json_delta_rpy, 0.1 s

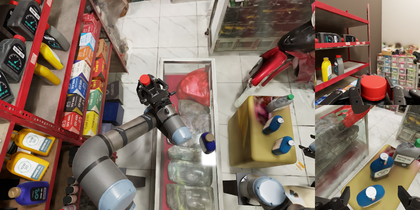R 256 -672 54, 49 41 -77, 64 -77 -1, 88. L 439 157 429, 84 54 -1, 54 -84 0, 48. Camera 20 2 1246, 34 11 -93, 5 -99 -10

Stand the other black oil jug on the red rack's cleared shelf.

{"left": {"position": {"x": 5.6, "y": 26.6, "z": -0.4}, "rotation": {"roll": 0.0, "pitch": 0.0, "yaw": 3.2}, "grip": 0.09}}
